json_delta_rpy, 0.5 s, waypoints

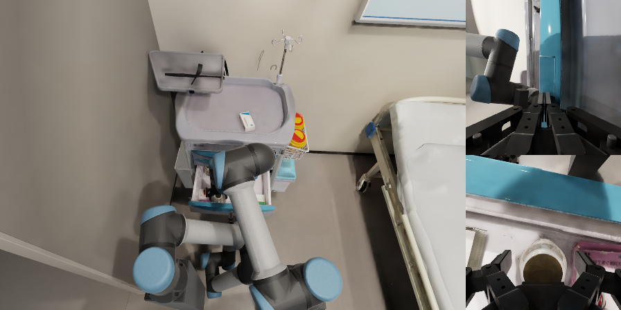R 484 107 -331, -24 -5 -97, -18 98 -1, 80. L 378 28 -304, 82 0 58, 58 0 -82, 1. Camera -119 31 1008, 57 0 -82, 4 -100 3

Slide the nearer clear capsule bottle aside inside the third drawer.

{"right": {"position": {"x": 0.3, "y": 0.1, "z": 2.4}, "rotation": {"roll": 0.2, "pitch": -0.4, "yaw": -0.3}, "grip": 0.13}, "left": {"grip": 0.00}}
